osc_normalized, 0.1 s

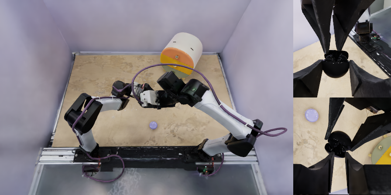R 207 -68 258, 27 43 -86, 93 11 35, 20. L 218 -48 233, -41 -91 10, -89 37 -27, 49. Camera -156 15 951, 49 -1 -87, 0 -100 1

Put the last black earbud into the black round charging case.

[0.000, 0.000, 0.000, 0.000, 0.002, -0.007, 0.55, 0.000, 0.000, 0.000, 0.000, 0.000, 0.000, 0.87]
